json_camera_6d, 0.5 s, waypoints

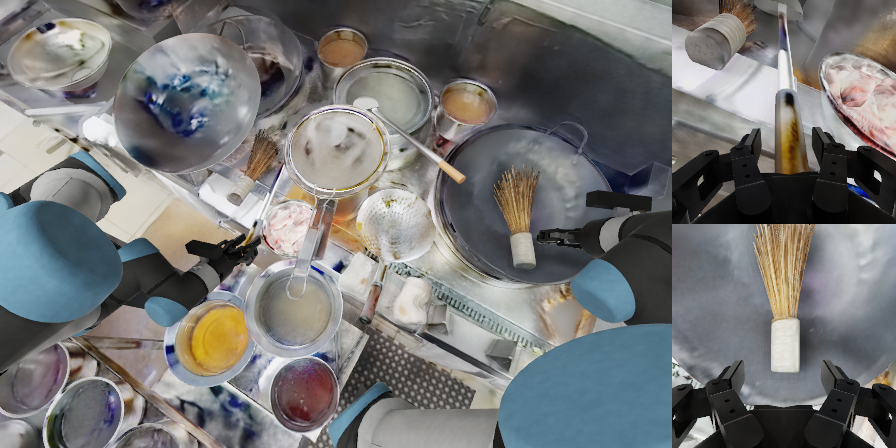R 490 37 684, 4 8 100, 99 13 -5, 69. L -248 46 886, 42 -49 76, 90 14 -41, 47. Camera 929, 0 -37 -93
{"right": {"position": [0.490, 0.037, 0.684], "rotation": [0.135, -0.988, 0.076, 0.990, 0.132, -0.049], "gripper": 0.069}, "left": {"position": [-0.248, 0.046, 0.886], "rotation": [-0.099, -0.861, -0.500, 0.901, 0.136, -0.412], "gripper": 0.047}}

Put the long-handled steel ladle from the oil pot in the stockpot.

{"right": {"position": [0.490, 0.037, 0.684], "rotation": [0.136, -0.988, 0.075, 0.990, 0.132, -0.049], "gripper": 0.069}, "left": {"position": [-0.242, 0.045, 0.902], "rotation": [-0.146, -0.804, -0.576, 0.901, 0.133, -0.414], "gripper": 0.047}}
